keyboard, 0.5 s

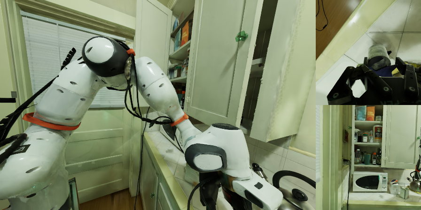R 296 415 229, 25 96 -11, 41 0 91, 68. Camera 496, 1 13 99, 100 -7 0

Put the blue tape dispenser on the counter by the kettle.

> d1 f19 s1 x40
